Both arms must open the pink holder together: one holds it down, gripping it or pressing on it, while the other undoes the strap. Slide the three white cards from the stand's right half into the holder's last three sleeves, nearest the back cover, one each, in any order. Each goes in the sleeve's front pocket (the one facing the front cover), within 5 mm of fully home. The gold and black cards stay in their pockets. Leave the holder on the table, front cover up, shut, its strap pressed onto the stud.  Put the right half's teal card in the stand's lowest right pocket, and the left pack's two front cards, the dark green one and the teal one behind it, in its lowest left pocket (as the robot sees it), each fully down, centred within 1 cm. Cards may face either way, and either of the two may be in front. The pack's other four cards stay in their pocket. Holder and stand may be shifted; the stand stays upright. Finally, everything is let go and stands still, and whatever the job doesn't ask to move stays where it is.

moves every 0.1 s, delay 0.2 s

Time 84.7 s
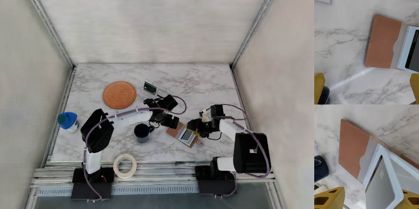C559 R550729348436575516573566482049 L518717357528594519590482461092

L488478538510505499500
L488478539511506500500
L485477545511506500500
L489479539510504499500
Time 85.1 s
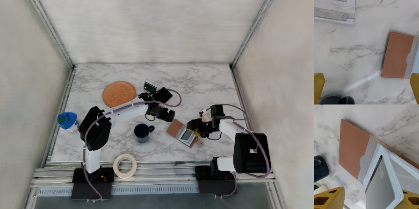C559 R550729348436575516573566482049 L512714367526593525590486458092

L488482540510504500500
L488486540510505501500
L486485547511505500500
L489488541509504500500
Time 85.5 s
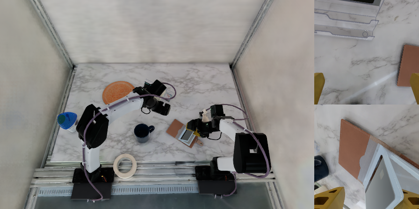C559 R550729348436575516573566482049 L506711376526592530589490455092

L489494542509504500500
L491497544509505501500
L490499549509505501500
L493501546508504500500
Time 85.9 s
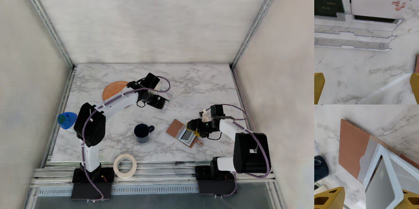C559 R550729348436575516573566482049 L500707385525590536588494453092

L494502541507504499500
L498503536506505499500
L500502535506505498500
L501502534506504498500
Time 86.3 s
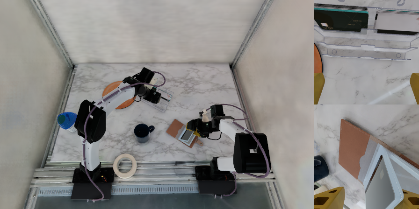C559 R550729348436575516573566482049 L494707394523589539588499452092

L502502530505504497500
L503502527505503497500
L504501526505503497500
L505501525504503497500
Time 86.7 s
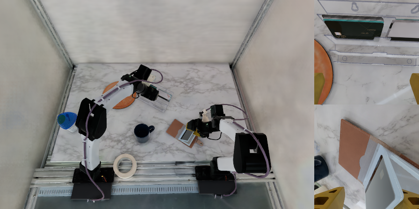C559 R550729348436575516573566482049 L491708399522589541587501451092

L505502526504503497500
L504503525504503497500
L505504522503503497500
L506503519503503496500
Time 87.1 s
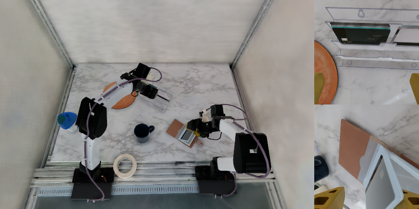C559 R550729348436575516573566482049 L490707402521588542587502451092

L508502518503503496500
L508502517503503496500
L509502517503503496500
L509502516503502496500
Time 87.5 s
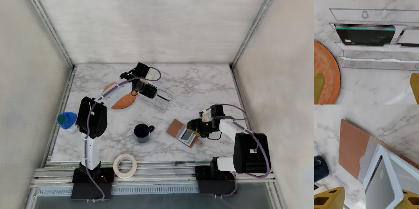C559 R550729348436575516573566482049 L489708403521588542587503451092

L507502514502502496500
L505501508502501497500
L503498505
L502498502
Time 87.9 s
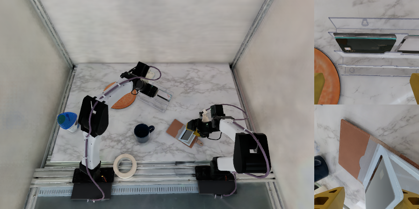C559 R550729348436575516573566482049 L491709406524587543586502449092

hold
hold
hold
hold
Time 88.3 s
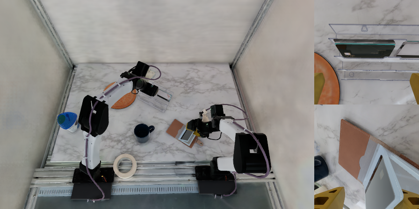C559 R550729348436575516573566482049 L492708407526586545586501449092

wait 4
R496499501
R492497502
R485493505
R480489507
R479487512
R480486517
